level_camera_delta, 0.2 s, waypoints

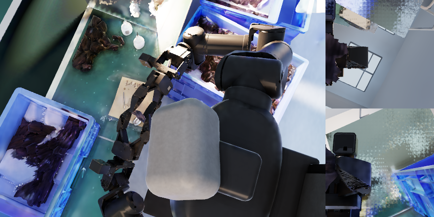R -85 865 170, -55 1 -84, 35 91 -22, 74. L -74 865 186, 34 -28 90, 80 -42 -43, 69. Camera 1084, 0 98 22, 100 0 0

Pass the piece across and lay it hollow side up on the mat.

R500500500500500500517 L501499500500500500494
